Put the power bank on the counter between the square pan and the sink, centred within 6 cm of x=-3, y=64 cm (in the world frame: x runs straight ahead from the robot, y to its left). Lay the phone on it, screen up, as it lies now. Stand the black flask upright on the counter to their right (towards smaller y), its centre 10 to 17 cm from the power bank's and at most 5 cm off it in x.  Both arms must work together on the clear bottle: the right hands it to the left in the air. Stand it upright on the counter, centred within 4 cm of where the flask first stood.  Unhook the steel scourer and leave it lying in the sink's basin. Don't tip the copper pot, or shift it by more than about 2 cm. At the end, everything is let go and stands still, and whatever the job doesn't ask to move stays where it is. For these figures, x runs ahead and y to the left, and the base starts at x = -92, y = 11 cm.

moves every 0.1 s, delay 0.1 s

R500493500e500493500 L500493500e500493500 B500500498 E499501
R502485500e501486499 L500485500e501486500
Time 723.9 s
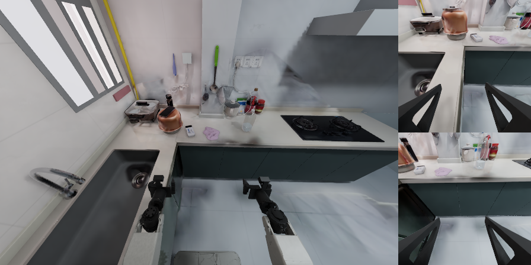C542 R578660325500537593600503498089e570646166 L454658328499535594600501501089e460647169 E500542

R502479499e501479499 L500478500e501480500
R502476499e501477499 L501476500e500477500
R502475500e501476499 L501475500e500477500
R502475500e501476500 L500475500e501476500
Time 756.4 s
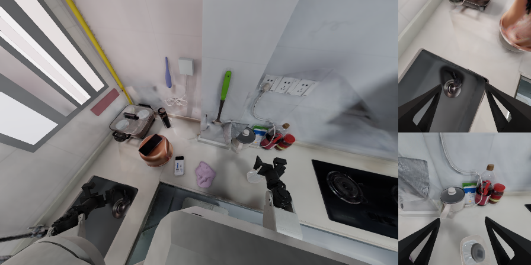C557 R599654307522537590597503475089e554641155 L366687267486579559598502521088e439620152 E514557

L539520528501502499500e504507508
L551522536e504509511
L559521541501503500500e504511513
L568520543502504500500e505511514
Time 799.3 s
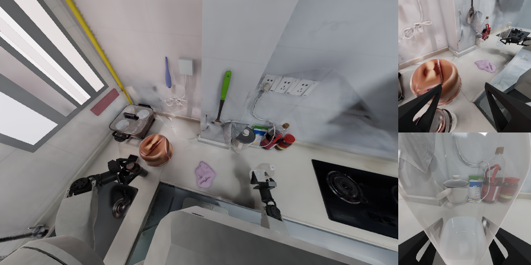C557 R603689297504511599600501496078e560640152 L418654296576536553557500418088e427630171 E514557

R501494501 L500498500
R500495501 L500498500
R500497501 L500498500
R500498500 L500498500
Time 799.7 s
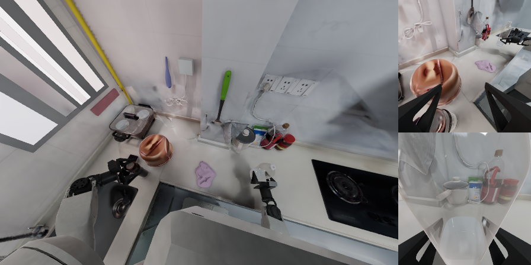C557 R603688298504510599600501496078e560640152 L418654296576536554557500418088e427630171 E514557

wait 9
R493498502500497500490 L507497504500503500500
R486498504500495500490 L515495508500505500500
R472497508500489500490 L530492516501511500500
R459497512500485500490 L539488522501515500500
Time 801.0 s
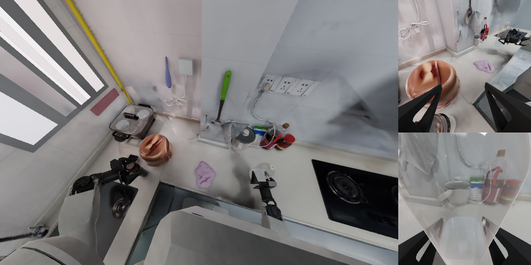C557 R600688298500510600600501500078e561641152 L422654297579536550554499416088e426631173 E514557

R449496516500481499490 L549485530501519500500
R446496518500479499490 L554483534502521501500e456498543
R443496518500477499490 L557485536502522501500e449495553
R444496518500478499490 L558487537501524502500e448494565
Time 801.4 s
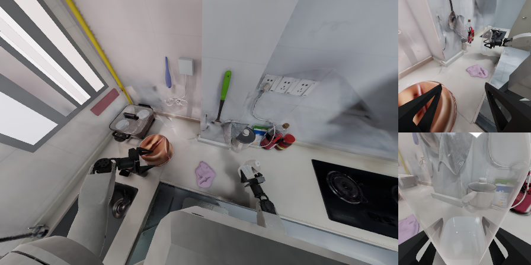C557 R579688303473509596596502527078e566642154 L442651307589535530532499405088e417634186 E514557

R445495519500478499490 L559493540500527503500e452496581
R444495519500478499490 L561496545501529503500e458496596
R444495520501478499490 L559501548502530504500e466494606
R445495520501479500490 L557507548502531506500e475492612
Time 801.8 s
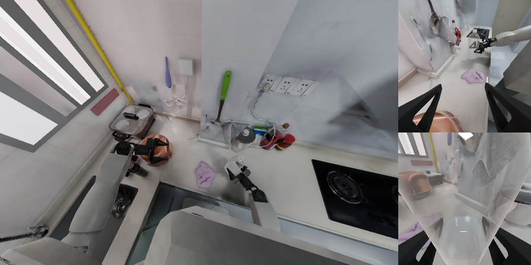C557 R552687309442509581581501558077e573645164 L462650318593537503503499400088e404633208 E514557

R444495520500478500490 L559514538502526505500e484492597
R444494520500478500490 L562518530501522505500e493493584
R444494521501478499490 L553517521501516504500e495492564
R445494522501479499490 L542514514502510503500e496492546
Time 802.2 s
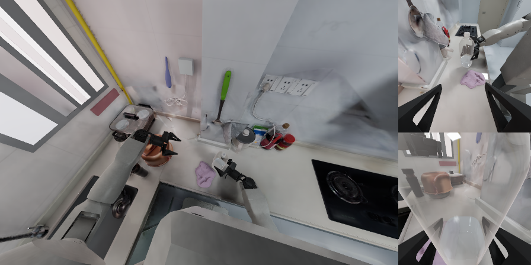C557 R532687314422509561562501579077e575648177 L476655324591539485485499401088e401633226 E514557

R444493522500479500490 L523506511502505502500e494491528
R442492522500479501490 L503498507
R450491521501482500490 L494497504
R457492520501485500490 L498500500
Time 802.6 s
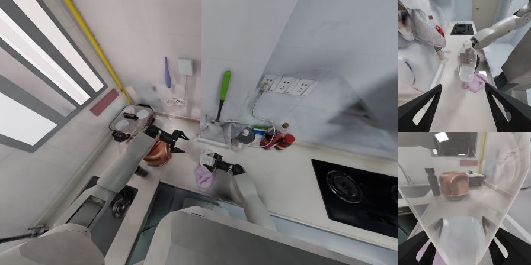C557 R508688320406510533533501594077e574651197 L484656328589541480478501402088e399631237 E514557

R470492514500490501490 Le491491503
R480494511500493500490 Le489490503
R489496505500497500490 L497500500
R495497503 L498497503
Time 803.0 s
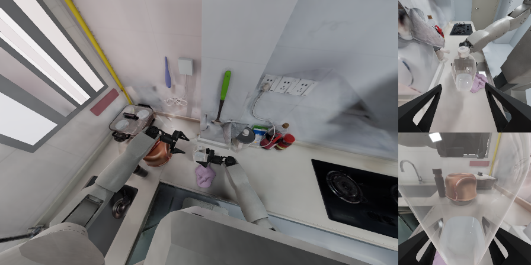C557 R500686323403510523523500597077e572651208 L484657328589541480478500403088e397630237 E514557

R496496500 L501498500
R496497500 L501499499
R496497500 L501499500
R496497500 L500498501
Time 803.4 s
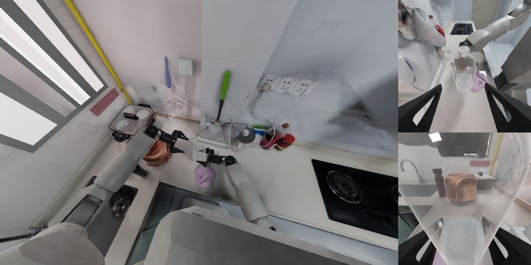C557 R500686324403510523523500597077e571650209 L484657328589541480478500403088e397629237 E514557

R497497500
R498498500
R499498500
R500498500
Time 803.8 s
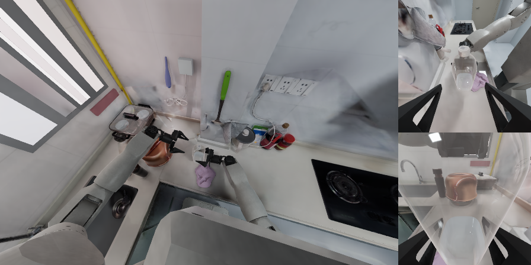C557 R499686324403510522523500597077e571651209 L484657328589541480478500402088e397629238 E514557

hold
R500498500
R500498500
R500498500
R500498500
R500498500
R500498500
R500498500 L508502498
R500498500 L517506496
R500498500 L527510492500502500500
L533511492
R500498500 L533509494
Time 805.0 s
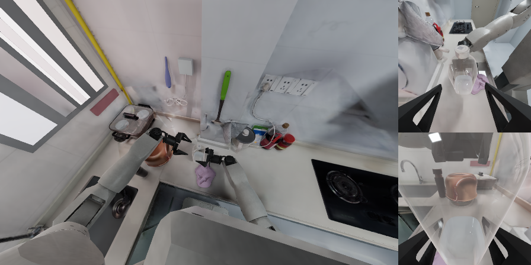C557 R499686324403510522523500597077e571651209 L492662325588542478476500403088e400631238 E514557

L529508496
L525507496
R500498500 L524507495
L520505496
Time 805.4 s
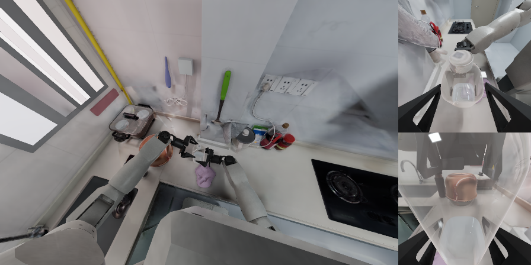C557 R499686324403510522523500597077e571651209 L502666323588541478476500403088e405635238 E514557

L515503498
L507500500500500500460
L503498501500500500460
L501498500500500500460
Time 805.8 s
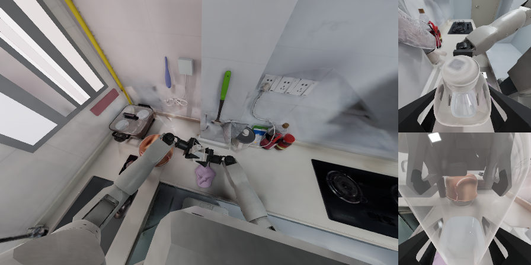C557 R499686323403510522522501598077e571651209 L506668322589541479477500403079e408636238 E514557

L500498500500500500460
L500498500500500500460
L500498500
L500498500
L500498500
L500498500
L500498500
L500498500
hold
L500498500
L500498500
L500498501
L500498501
L500498500
hold
R500498500500500500514
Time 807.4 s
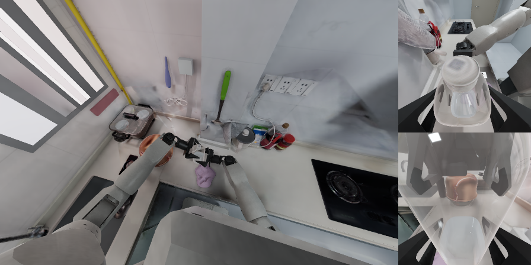C557 R499686323403509522522501597077e571651209 L506668322589541479477500403079e408637237 E514557

R500498500500500500513
R500498500500500500512 L500498500
R501502499 L502495500
R501503499 L502493501
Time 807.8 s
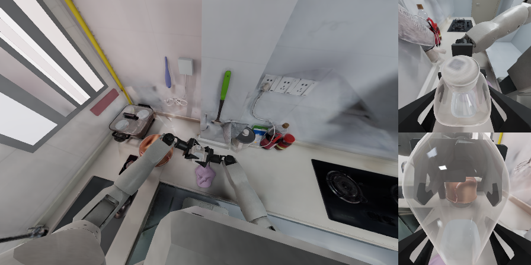C557 R499684324403508522522500597089e571651209 L505670322588543479477499403079e408637237 E514557

R501502500 L502495501
L501496501
R510500498 L501497501
R518499496 L500497500
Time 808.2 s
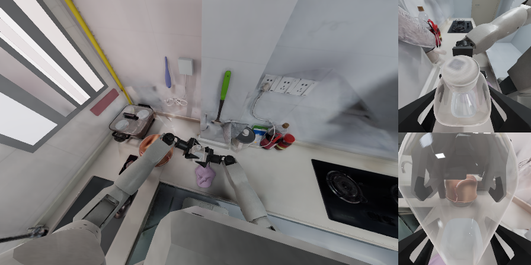C557 R499685324403508522522500597089e572650208 L506669322588542479477499403079e408637238 E514557

R531500492 L496496507500499500490
R544499492 L491495514500497500490
R553502484499504500500 L480491529500493500490
R556502478499507500500 L473489539500490500490
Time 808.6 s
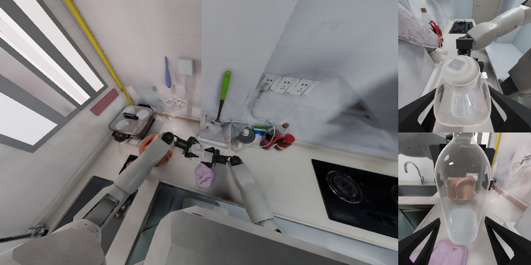C557 R511684322403508523523500597089e577650205 L504668325589541481479499402079e408636239 E514557

R551503472499509500500 L467487549500487501490
R546505471499510499500 L462486554500486501490
R532503478499509500500 L458486556500485501490
R521501484499506500500 L456488557501484501490
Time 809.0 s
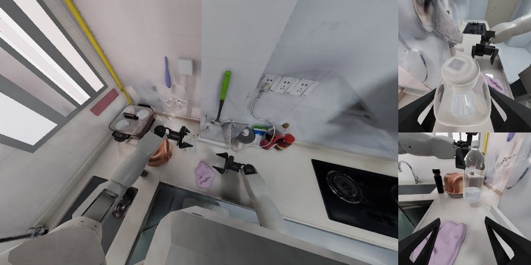C557 R531685314407509535535500594089e585649192 L491663344591541496496499400079e407635243 E514557

R509499492 L455492555500484501490
R502496497 L454494553500485500490
R500497500 L451497551500484501490
R500497501 L449497552500484501490
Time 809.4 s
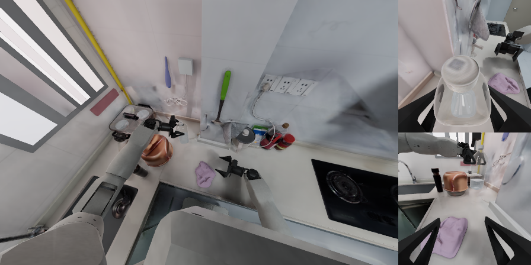C557 R534686310408510538538501592089e586648186 L472661367589541519520500402079e407633250 E514557

R501497501 L447500549500484500490
R501498501 L446502549500483500490
R500498500 L445503548500483500490
R500498500 L446504546500483501490e498489521
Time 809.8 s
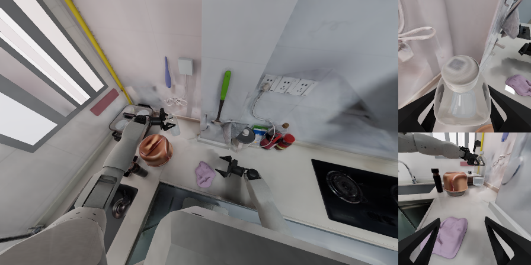C557 R534686310408509538538501592089e586648186 L454662383584541536539499408079e407632256 E514557

R500498500 L446503546500483501490e499488524
R500498501 L444501547501484501490
R500498500 L450510550501484500490
L458518552501483501490
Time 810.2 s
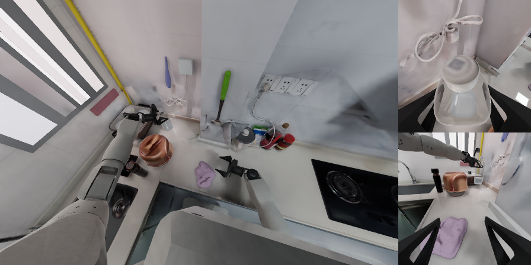C557 R534686310408509538538501592089e586648186 L431667403572542556561500421079e410628267 E514557

L477529545501487500490
R500498501 L496535536501491499490
R500498501 L505534521499496499490
L504527511
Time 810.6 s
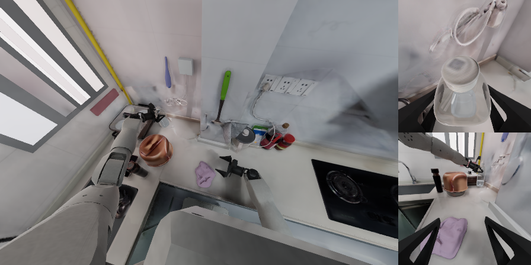C557 R534686310408509538538501592089e586648186 L425681416563542566572500431079e417625280 E514557

L501515504
L493508504
L494501503
L497500501
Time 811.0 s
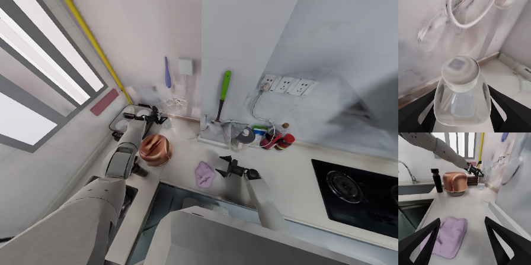C557 R534686310408509538538501592089e586648186 L426686417564541565572499430079e422623285 E514557

L498500499
L498500499
R500498500 L498500499
L498500499
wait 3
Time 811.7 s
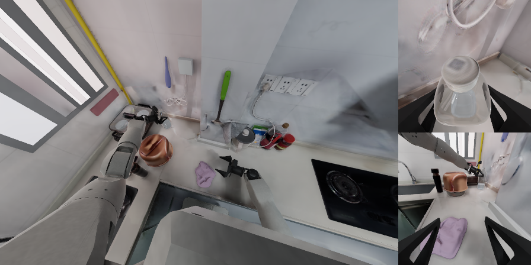C557 R534686310408509538538501592089e586648186 L426686417564541565572500430079e422623286 E514557

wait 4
L499500500500499501514
L499499500500500501511
L500498500500500500511
hold
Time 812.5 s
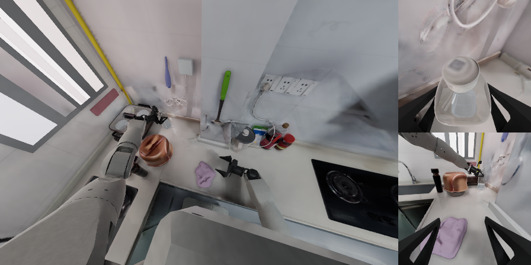C557 R534686310408509538538501592089e586648186 L425686418563541566572501431087e422623286 E514557

hold
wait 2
L496495494
L490491488
L481487480
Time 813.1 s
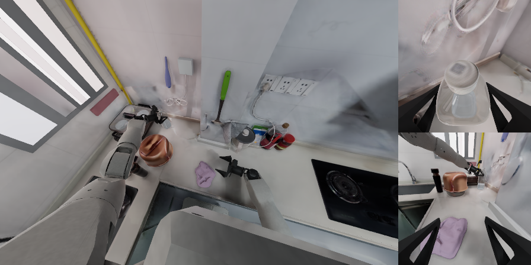C557 R534686310408509538538501592089e586648186 L425683417563540566572501431088e419624282 E514557

L474488474
L471481471
L481483480
L479476478
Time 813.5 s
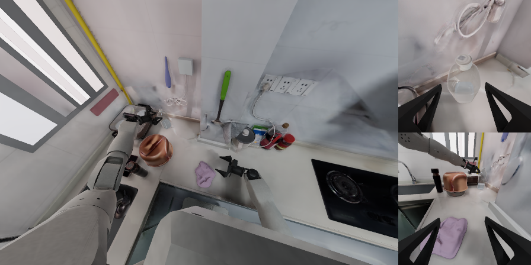C557 R534686310408509538538501592089e586648186 L415676408563540567573501431088e411627271 E514557

L478470476
L477461473
L478475478
L485485484
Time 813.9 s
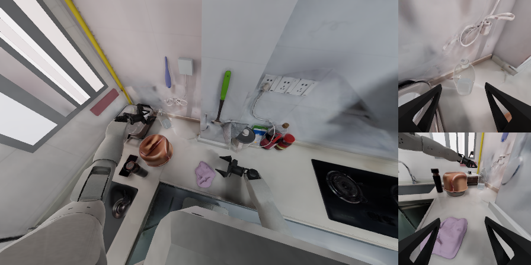C557 R534686310408509538538501592089e586648186 L408665401563540567573501431088e403627262 E514557

L495494492
L502498496
hold
hold
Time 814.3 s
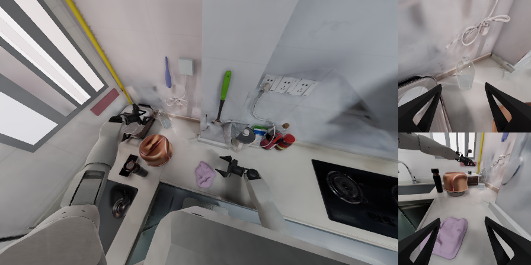C557 R534686310408509538538501592089e586648186 L405663398562541566573501431088e400626258 E514557

hold
hold
hold
hold
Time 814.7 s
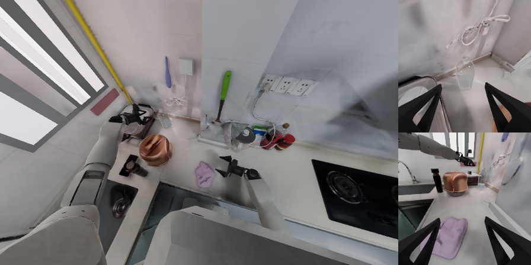C557 R534686310408509538538501592089e586648186 L405663398562541566573501431088e400626258 E514557

hold
hold
hold
hold
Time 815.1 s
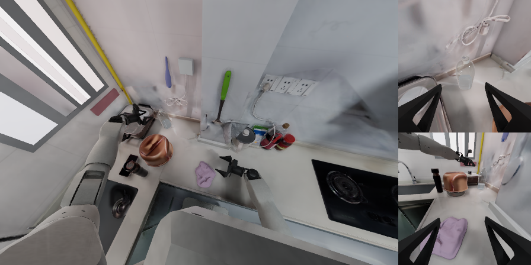C557 R534686310408509538538501592089e586648186 L405663398562541566573501431088e400626258 E514557

L500498500
L500498500
L500498500
hold
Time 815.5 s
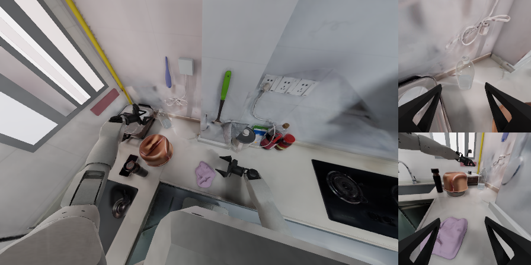C557 R534686310408509538538501592089e586648186 L405663398562541566573501431088e400626258 E514557

L500498500
L500498501
L500498501
hold
L500498500
L500498500
done
